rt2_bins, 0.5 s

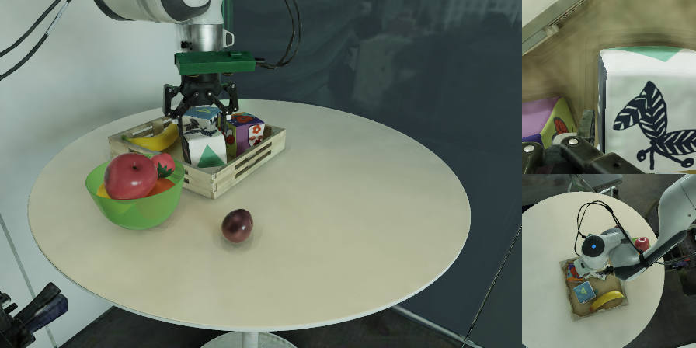R 640 58 80, -2 1 -100, -84 54 2, 88. Camera 147 -429 368, 72 49 -49, 57 -82 3

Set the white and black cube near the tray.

0 128 128 121 128 128 128 0
